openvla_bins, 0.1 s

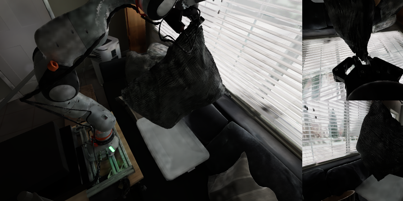R 210 -354 661, 52 8 85, -50 -78 38, 24. Camera 1257, 0 -68 -73

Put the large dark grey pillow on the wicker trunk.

122 123 133 129 121 123 0
